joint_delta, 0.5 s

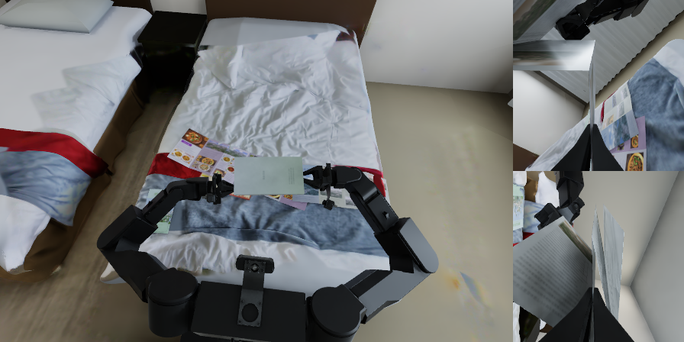R joints -68 52 51 -103 17 13 -54, 403 -117 413, -9 100 1, -24 -3 97, 1. L joints 49 -49 -43 104 16 -40 22, 411 90 291, 11 -99 1, -63 -8 -77, 1. Camera -101 -2 1152, 57 3 -82, 9 -100 3

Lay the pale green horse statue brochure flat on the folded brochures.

R573514523484493499510499 L442485517577238641603499
